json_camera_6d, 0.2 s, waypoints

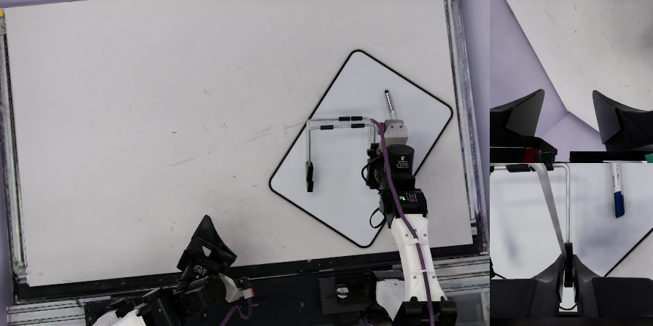R 303 6 1446, -7 -45 89, 100 -1 7, 13. L -93 154 1360, 34 -62 71, -33 63 71, 78. Camera 1520, 0 -5 -100
{"right": {"position": [0.303, 0.006, 1.446], "rotation": [0.022, -0.895, -0.446, 0.997, -0.011, 0.072], "gripper": 0.013}, "left": {"position": [-0.093, 0.154, 1.360], "rotation": [0.881, 0.473, -0.015, -0.326, 0.629, 0.706], "gripper": 0.078}}

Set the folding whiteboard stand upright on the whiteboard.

{"right": {"position": [0.330, 0.029, 1.472], "rotation": [-0.008, -0.895, -0.446, 0.997, -0.041, 0.064], "gripper": 0.000}, "left": {"position": [-0.093, 0.154, 1.360], "rotation": [0.883, 0.468, -0.019, -0.320, 0.633, 0.705], "gripper": 0.079}}
